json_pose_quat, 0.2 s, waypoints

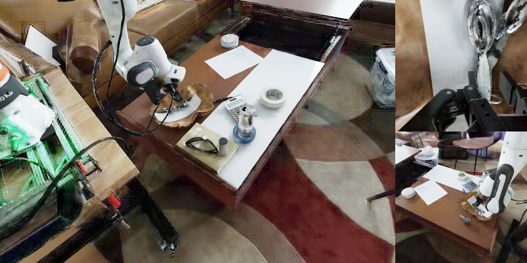R 488 51 41, 19 -5 -98, 20 98 -1, 33. Camera 153 -603 725, 33 53 -78, 77 -63 -11
{"arm": {"position": [0.488, 0.051, 0.041], "rotation": [0.095, 0.099, 0.990, -0.013], "gripper": 0.033}}

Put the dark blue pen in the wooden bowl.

{"arm": {"position": [0.487, 0.052, 0.043], "rotation": [0.097, 0.100, 0.990, -0.010], "gripper": 0.034}}
